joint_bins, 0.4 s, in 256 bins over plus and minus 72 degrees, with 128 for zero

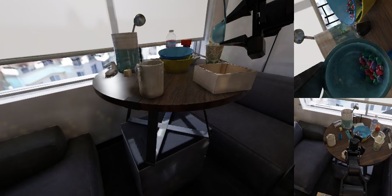R joints 7 78 33 28 -1 111, 406 55 171, 94 14 -31, -34 33 -88, 55. Camera 201 488 175, 74 -48 -47, -57 -82 -6

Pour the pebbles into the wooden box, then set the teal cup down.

129 138 117 167 129 162 127
